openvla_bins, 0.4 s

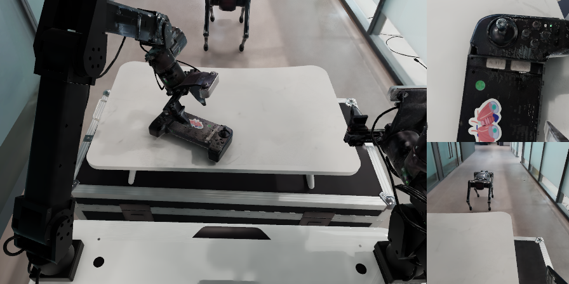R 322 -63 597, 0 -67 75, 100 -1 -1, 88. L -46 -76 793, 45 70 55, -37 71 -60, 88. Camera 619, 1 -66 -75

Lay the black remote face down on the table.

128 128 128 128 128 128 255 131 131 134 122 131 144 255
